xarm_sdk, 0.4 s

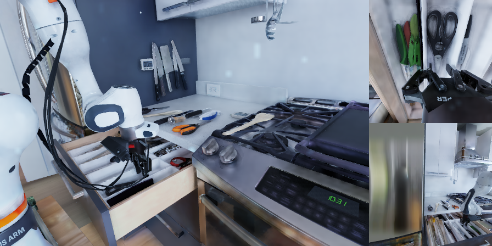R 392 104 -117, 7 3 -100, 7 100 4, 50. Camera 50 -499 318, 66 67 -34, 70 -71 -6
arm.set_servo_cartesian([392.4, 104.1, -116.8, 177.9, 3.8, 175.8])
arm.set_gripper_position(485)

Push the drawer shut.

arm.set_servo_cartesian([371.9, 119.3, -15.6, 179.7, 2.7, 175.9])
arm.set_gripper_position(480)
